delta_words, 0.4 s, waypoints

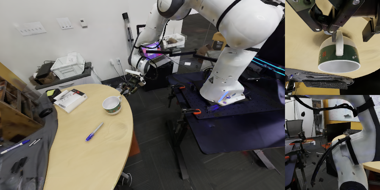R -191 494 520, -51 19 -84, 85 0 -52, 54. Camera 558, -7 70 71, 100 10 0

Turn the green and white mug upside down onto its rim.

R left 18 down 1 near 5 ccw 2 tipleft 1 close 1
